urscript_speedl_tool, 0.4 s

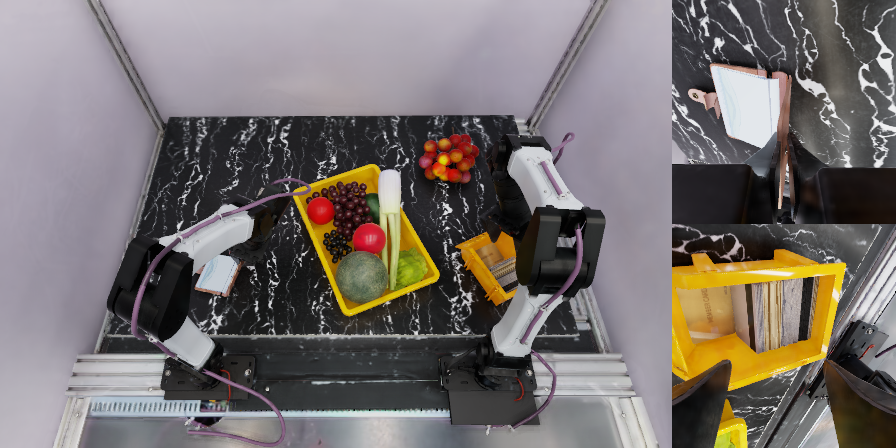R 384 833 428, 42 87 -27, 42 -44 -79, 74. L -237 898 426, -32 91 26, 89 38 -25, 4. Camera 963, -1 86 50, 100 1 0

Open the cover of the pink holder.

speedl(in_tool([0.000, 0.000, 0.000, 0.00, 0.00, 0.00]), a=5) # right
rq_move(37) # right
speedl(in_tool([0.003, 0.000, -0.008, 0.05, 0.03, -0.22]), a=5) # left
rq_move(255) # left
